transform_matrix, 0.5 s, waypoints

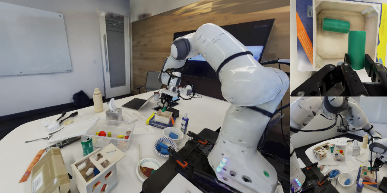R 569 -332 148, 9 24 -97, 92 36 18, 29. Camera -20 493 610, 68 -65 -34, -68 -73 3
matrix: -0.391 0.916 0.092 0.569 0.901 0.361 0.240 -0.332 0.187 0.177 -0.966 0.148; gripper: 0.029

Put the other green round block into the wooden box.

matrix: -0.376 0.923 0.080 0.575 0.902 0.345 0.261 -0.324 0.213 0.171 -0.962 0.146; gripper: 0.000
